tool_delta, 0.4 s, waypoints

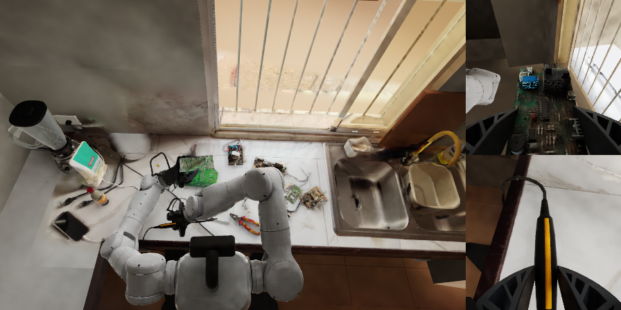R -241 1220 328, -56 83 -5, -12 -2 99, 21. L -137 1004 527, 81 -57 12, -14 0 99, 65. Camera 1280, 2 87 50, 100 -2 0

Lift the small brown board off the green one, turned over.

R510487533499505503479 L500500500500500500460
